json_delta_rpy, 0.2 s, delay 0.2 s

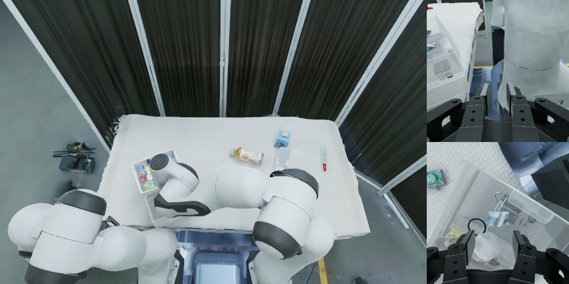R 246 178 201, 1 -2 -100, -84 55 -2, 43. L 77 380 189, -7 -89 -46, -100 8 0, 20. Camera -161 -24 1243, 56 3 -83, 3 -100 -2

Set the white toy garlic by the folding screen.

{"right": {"position": {"x": 3.0, "y": 1.9, "z": 5.0}, "rotation": {"roll": -0.1, "pitch": 0.0, "yaw": 8.0}, "grip": 0.70}}
